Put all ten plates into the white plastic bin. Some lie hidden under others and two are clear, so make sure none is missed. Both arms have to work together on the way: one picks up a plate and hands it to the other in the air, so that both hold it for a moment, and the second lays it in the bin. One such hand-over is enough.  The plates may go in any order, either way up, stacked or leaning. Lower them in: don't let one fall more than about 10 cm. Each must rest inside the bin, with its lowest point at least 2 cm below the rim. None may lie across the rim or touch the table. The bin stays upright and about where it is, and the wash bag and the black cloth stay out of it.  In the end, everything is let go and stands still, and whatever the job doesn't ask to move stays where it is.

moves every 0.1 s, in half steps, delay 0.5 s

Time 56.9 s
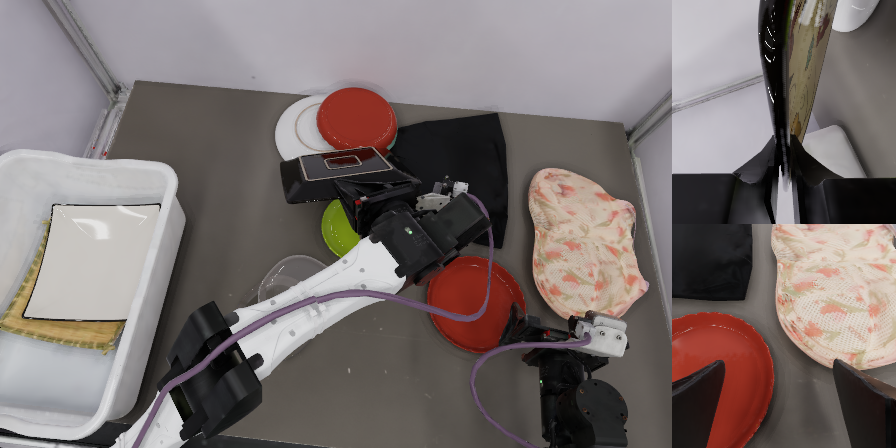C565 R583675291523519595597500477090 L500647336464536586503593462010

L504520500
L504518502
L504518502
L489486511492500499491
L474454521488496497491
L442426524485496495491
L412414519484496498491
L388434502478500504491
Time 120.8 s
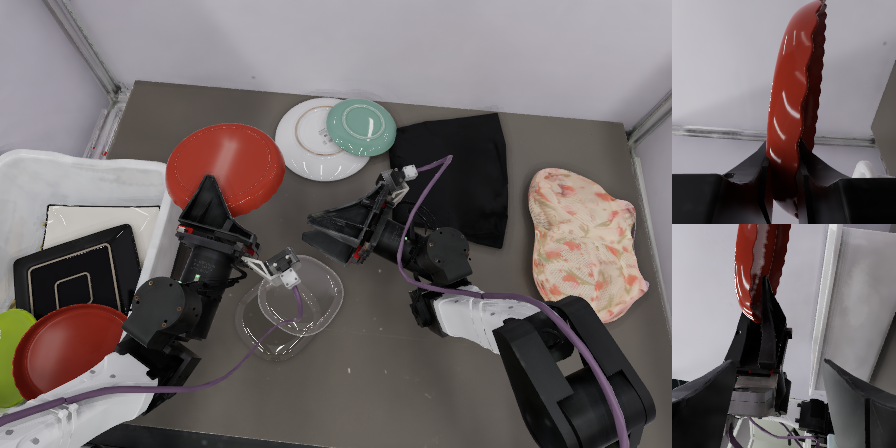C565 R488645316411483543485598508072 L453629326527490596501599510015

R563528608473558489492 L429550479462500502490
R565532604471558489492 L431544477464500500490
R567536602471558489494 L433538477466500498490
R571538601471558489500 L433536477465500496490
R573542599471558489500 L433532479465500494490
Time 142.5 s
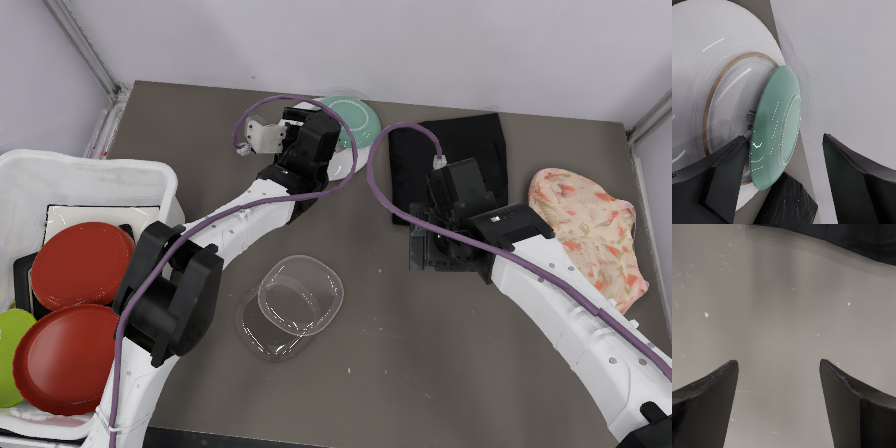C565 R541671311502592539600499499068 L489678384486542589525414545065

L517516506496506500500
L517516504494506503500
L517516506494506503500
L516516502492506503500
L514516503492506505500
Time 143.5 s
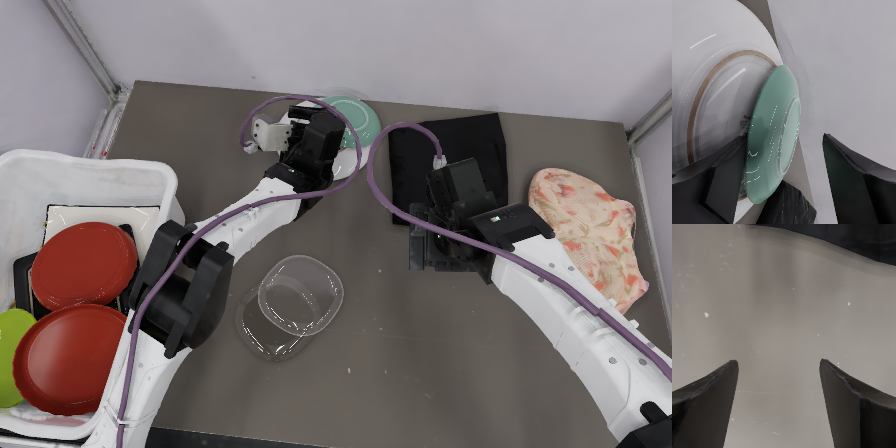C565 R541671311502592539600499499068 L492679389486540591523412542064

L512504495494506503500
L512506495494506503500
L509508493494506503500
L509506493494506503500
L509506493494506503500
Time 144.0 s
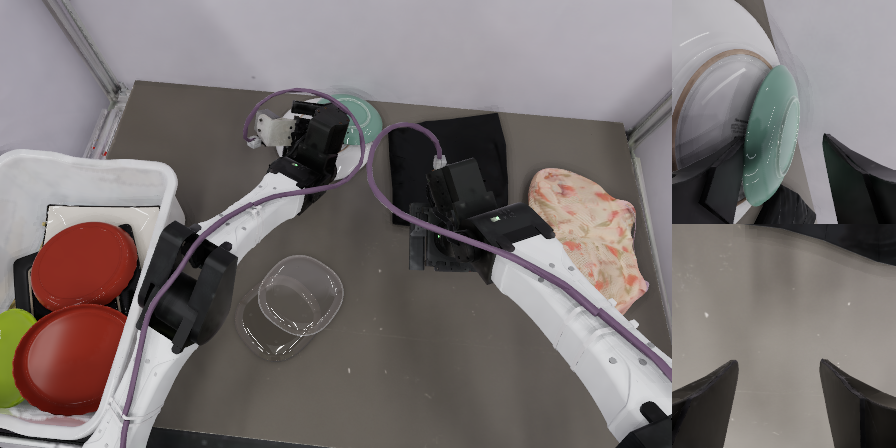C565 R541671311502592539600499499068 L493679390486541590524413543064

L509506493494506503500
L509506493496506502500
L509504493496506500500
L510504495
L508504495
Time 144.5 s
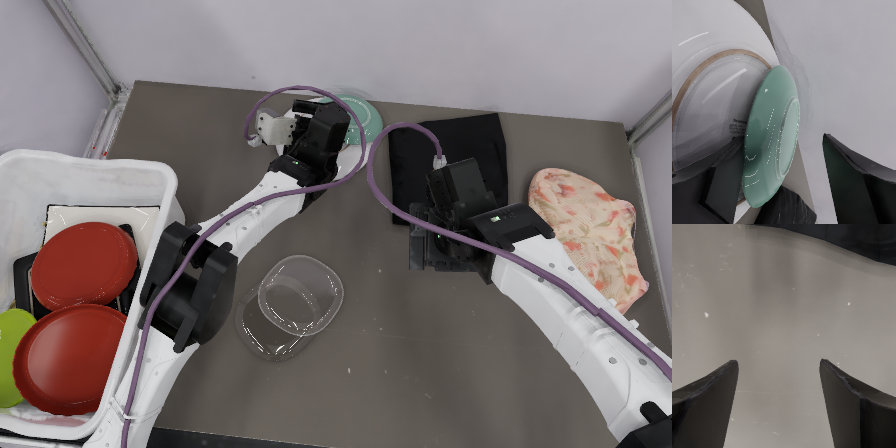C565 R541671311502592539600499499068 L493679391486541590524413544064

L506504495
L504504496
L502504496
L502504496
L502504496
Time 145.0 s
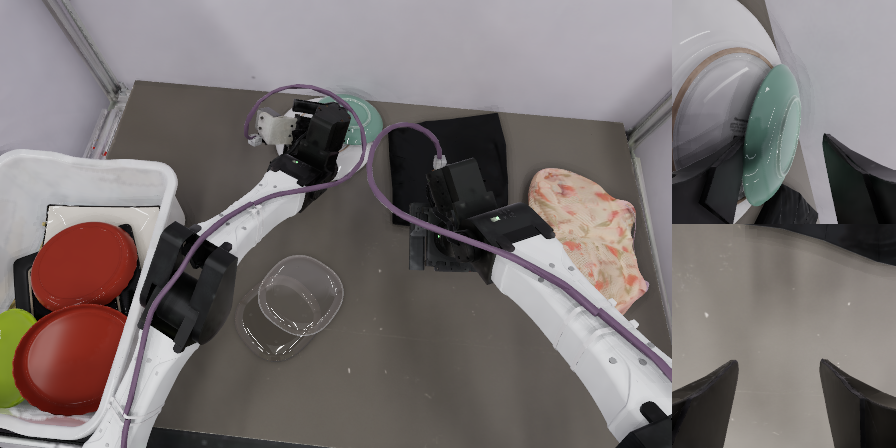C565 R541671311502592539600499499068 L493679390487542590525414544064

L502504496
L502504496
L502504496
L502504496
L502504496
L500504496
L500504496
L504502500502500500500
L508498503504500498500
L513494507510500495500
L519490510513500493500
L524488516519500488500
L525486524525498485500
L519484532530496483500
L514482537532494481500
L514482537530494483500
L514482535526494483500
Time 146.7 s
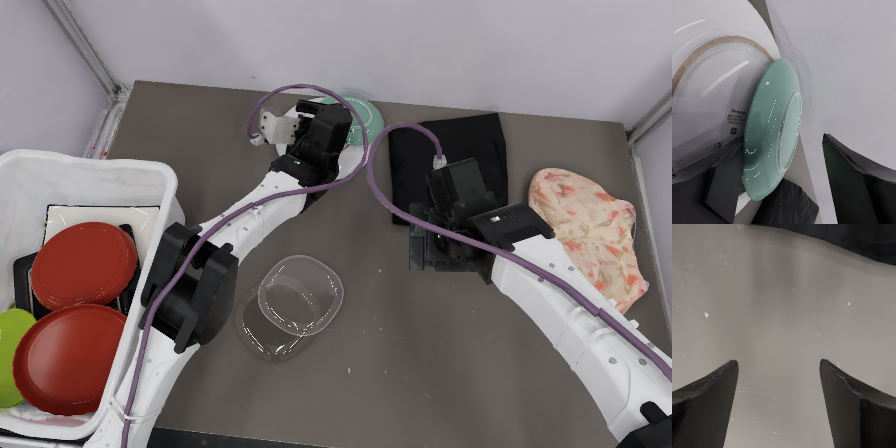C565 R541671311502592539600499499068 L496679390490543590526414544064

L509484531521494488500
L505486528517494490500
L498488522513492493500
L494488519511492493500
L490486517510492495460
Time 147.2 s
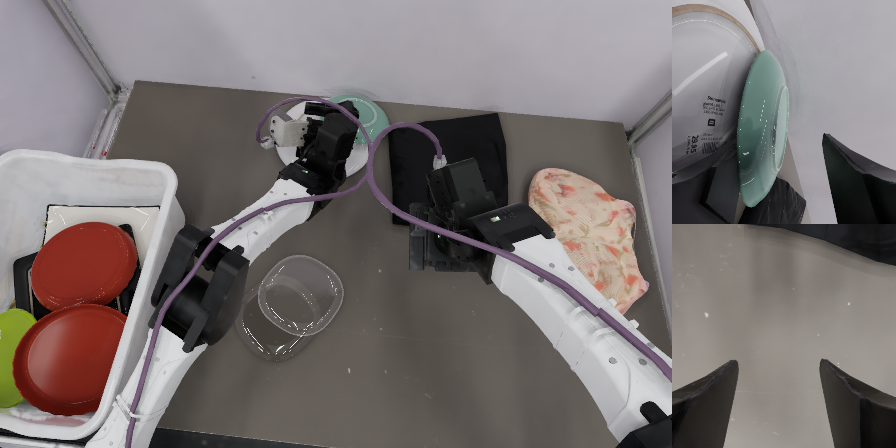C565 R541671311502592539600499499068 L501679392494534594521408534064

L488486515510492495460
L488482517510492495460
L490474517513492493474
L490470517513492493479
L485484512508492495485
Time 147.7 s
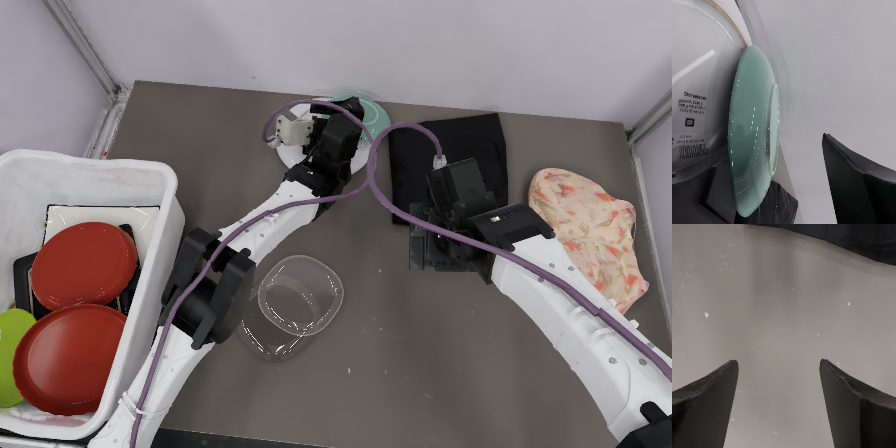C565 R541671311502592539600499499068 L503679394495530595519407531053

L480512504498492504491
L482510504498492502491
L473498489500494502491
L465488473502494500491
L465468475514494495491
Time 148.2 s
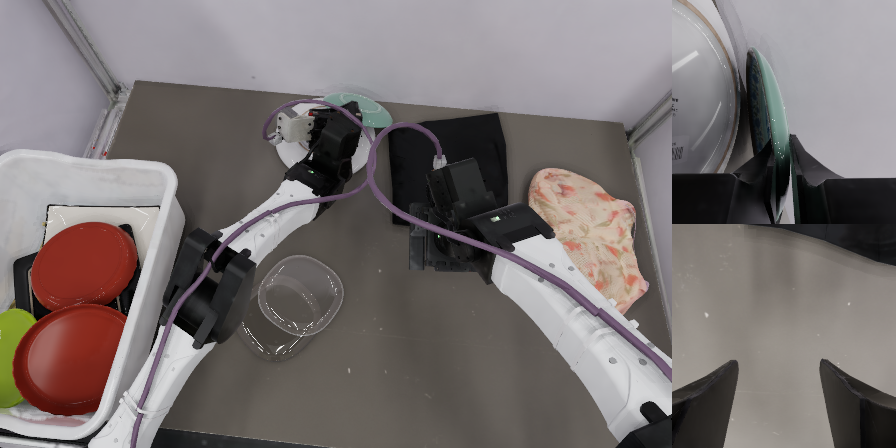C565 R541671311502592539600499499068 L504675395496526597515405526010

L472442485521494490491
L484432498533494485491
L486420503542496478491
L488418505536496480491
L491414507532496481491
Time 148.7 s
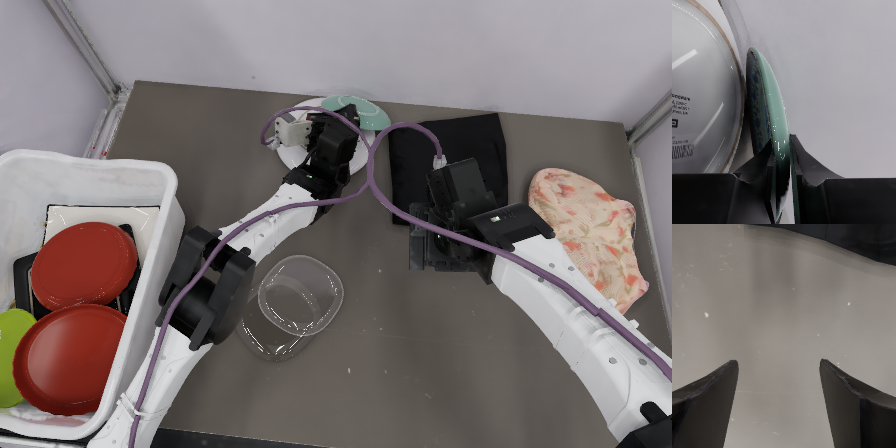C565 R541671311502592539600499499068 L503675393495525597514404525010

L491414509528496483491
L491422507524496483491
L491430507521496486491
L491434507521496486491
L493436507519496488491
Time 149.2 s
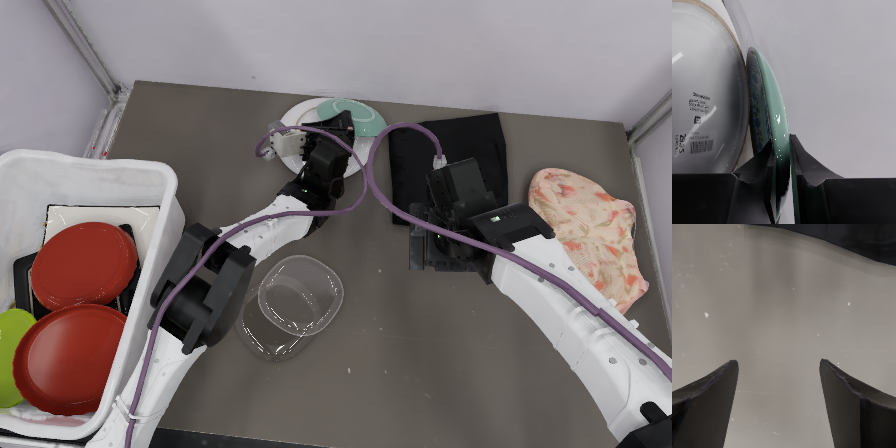C565 R541671311502592539600499499068 L501676391496517598511402518010

L492440505517496488491
L494450505513498491491
L496460502509500493491
L500466502506500495491
L502472500
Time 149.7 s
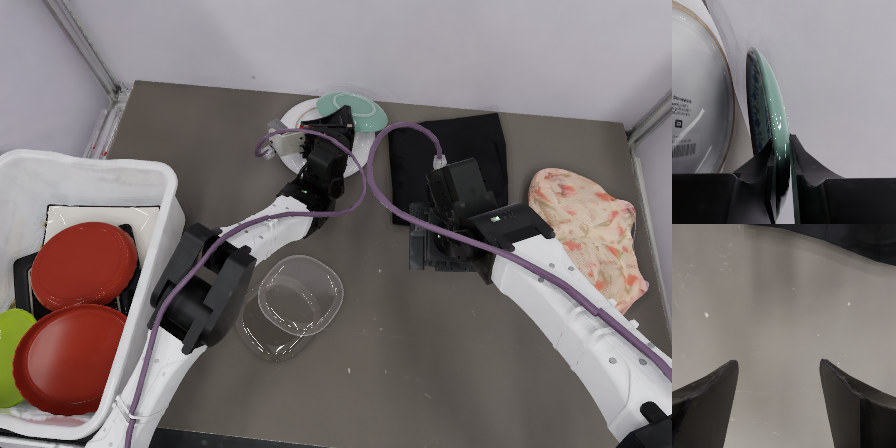C565 R541671311502592539600499499068 L501673392495512599509401513010

L502478500
L500488500
hold
L502508500
L502512500
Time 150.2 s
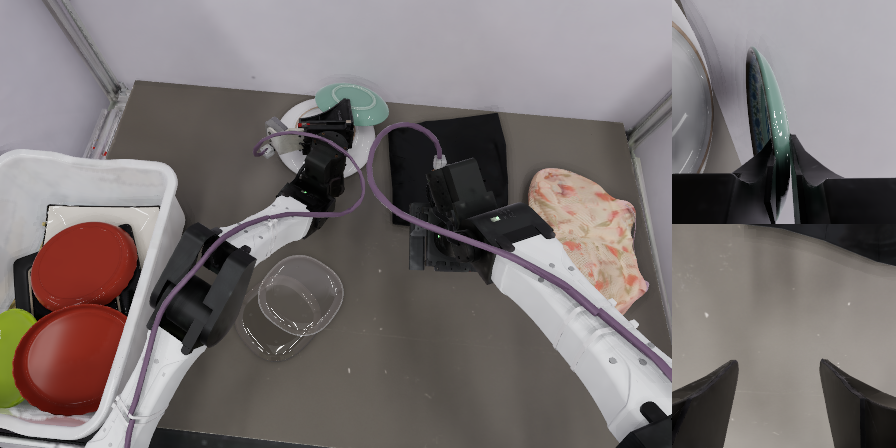C565 R541671311502592539600499499068 L501668392494507600505400507010

L502512500
L500512500
L500512502
L500512500
L500510500
